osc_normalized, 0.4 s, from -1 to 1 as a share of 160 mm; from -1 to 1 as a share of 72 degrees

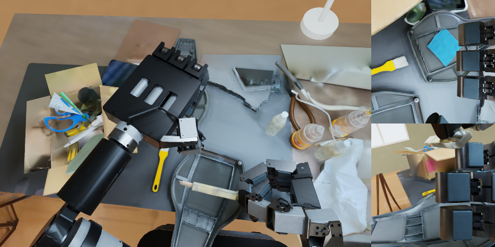R 410 -21 141, -9 99 -15, -52 8 85, 0, tips -111 -75 122, -93 -89 112, -54 -87 104, -34 -107 98. L 540 82 158, -15 3 -99, 97 22 -13, 36, tips -113 67 129, -105 108 132, -81 127 130, -57 144 122. Camera 387 39 613, 31 10 -95, 8 -99 -8

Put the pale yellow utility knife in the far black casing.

[0.145, 0.123, 0.081, -0.080, -0.301, 0.240, 1.00, 0.000, 0.000, 0.000, 0.000, 0.000, 0.000, 0.000, 0.000, 0.000, 0.000, 0.000, 0.000, -0.419, -0.089, 0.226, -0.322, 0.206, 0.035, 0.29, 0.000, -0.009, 0.007, -0.020, 0.024, 0.005, -0.020, 0.027, 0.009, -0.018, 0.026, 0.009]
